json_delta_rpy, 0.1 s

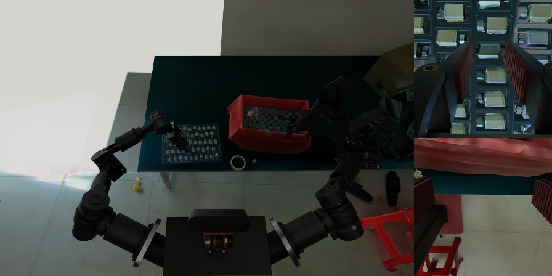R 452 -437 240, 2 0 -100, -1 -100 0, 86. L 498 142 52, 3 -32 -95, -100 -8 0, 32. Camera -127 37 1301, 48 -1 -88, -1 -100 1

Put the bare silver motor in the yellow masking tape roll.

{"left": {"position": {"x": 0.0, "y": -0.8, "z": -0.8}, "grip": 0.38}}
